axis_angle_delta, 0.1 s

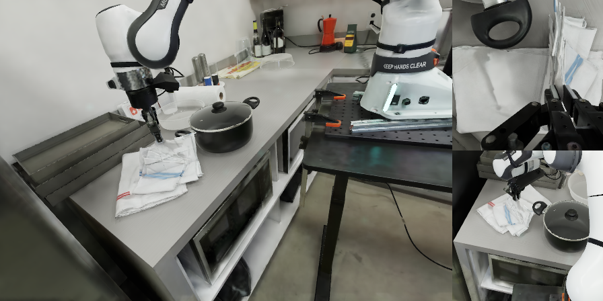R 607 311 148, 0 0 -100, -72 69 0, 9. Camera 112 721 459, 45 -70 -55, -88 -43 -17

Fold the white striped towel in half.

position: 0.0 0.3 -0.3; rotation: 0.63 -0.14 0.76 0.1; gripper: 0.0
